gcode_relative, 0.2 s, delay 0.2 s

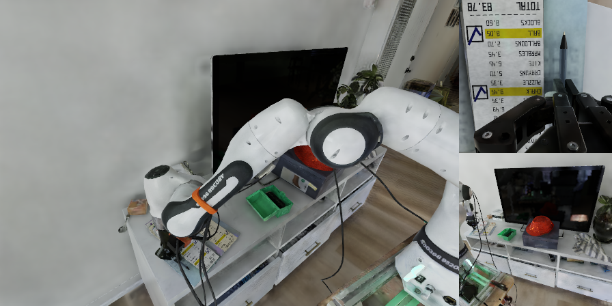R 560 -415 23, -5 13 -99, 90 44 1, 7. Camera 644 51 731, -42 -74 -53, -89 46 5

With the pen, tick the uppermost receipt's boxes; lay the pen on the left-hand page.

G91 G1 X0.4 Y-0.2 Z0.3 A-0.2 B0.1 C0.0 S0.0
